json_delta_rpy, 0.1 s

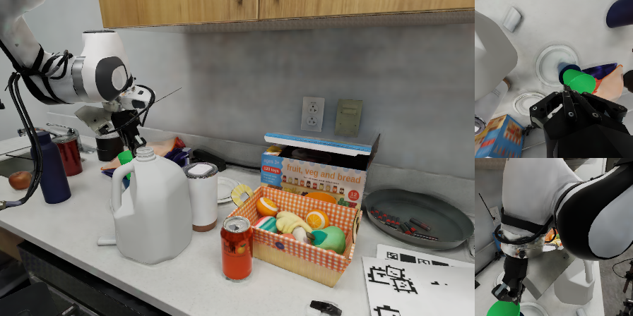R 491 398 147, 19 17 -97, -2 98 17, 3. Camera 178 -348 448, 64 67 -38, 72 -70 -1

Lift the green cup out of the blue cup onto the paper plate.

{"arm": {"grip": 0.00}}
